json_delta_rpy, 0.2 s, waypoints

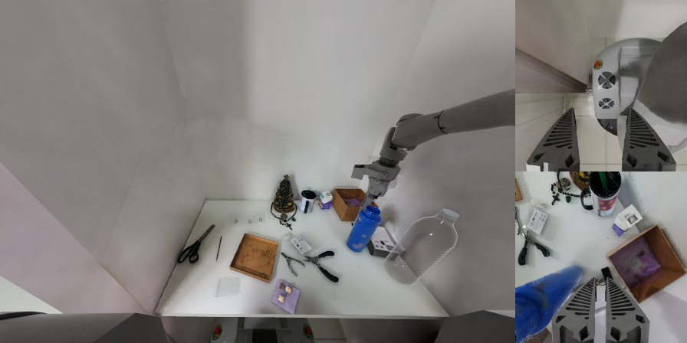R 394 -461 139, 4 1 -100, 82 -57 2, 21. L -53 224 -292, 18 0 -98, 0 -100 0, 119. Base. Camera -114 23 631, 87 0 -50, 0 -100 0

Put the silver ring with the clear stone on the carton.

{"right": {"position": {"x": -60.1, "y": -49.9, "z": -10.0}, "rotation": {"roll": 1.3, "pitch": 0.8, "yaw": -0.7}, "grip": 0.15}, "left": {"position": {"x": 0.2, "y": 0.3, "z": -0.3}, "rotation": {"roll": 0.0, "pitch": -0.5, "yaw": -0.1}}, "base": {"forward": -0.7, "left": -0.3, "turn_left": 0.0}}
